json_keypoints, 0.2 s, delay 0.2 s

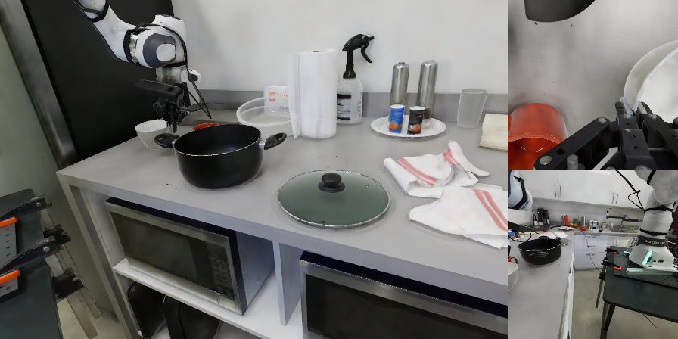R 602 290 89, -13 20 -97, -56 79 24, 5. Camera 265 -673 385, 50 75 -43, 80 -59 -10
{"arm": {"points": [617.4, 266.6, 205.2, 608.7, 280.5, 85.7, 594.6, 300.5, 91.7]}}

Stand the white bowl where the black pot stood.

{"arm": {"points": [594.0, 241.0, 178.4, 583.9, 255.8, 59.4, 572.6, 271.7, 64.0]}}
